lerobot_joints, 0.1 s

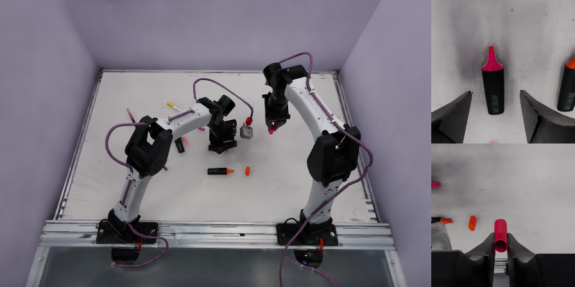R joints 18 109 104 -76 3 18, 340 -191 168, 15 -1 -99, 0 -100 1, 15. L joints -40 127 101 -50 17 47, 335 -13 37, -2 -36 -93, -100 0 3, 59. Camera -157 2 954, 48 1 -88, 1 -100 0
{"right_j1.pos": 18.1, "right_j2.pos": 108.6, "right_j3.pos": 103.6, "right_j4.pos": -76.0, "right_j5.pos": 3.2, "right_j6.pos": 18.1, "right_grip.pos": 17, "left_j1.pos": -40.2, "left_j2.pos": 127.5, "left_j3.pos": 101.1, "left_j4.pos": -50.0, "left_j5.pos": 16.9, "left_j6.pos": 47.4, "left_grip.pos": 67}

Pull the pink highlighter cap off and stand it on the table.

{"right_j1.pos": 18.1, "right_j2.pos": 108.6, "right_j3.pos": 103.6, "right_j4.pos": -76.0, "right_j5.pos": 3.2, "right_j6.pos": 18.1, "right_grip.pos": 0, "left_j1.pos": -38.6, "left_j2.pos": 124.1, "left_j3.pos": 103.0, "left_j4.pos": -53.2, "left_j5.pos": 16.1, "left_j6.pos": 43.3, "left_grip.pos": 48}
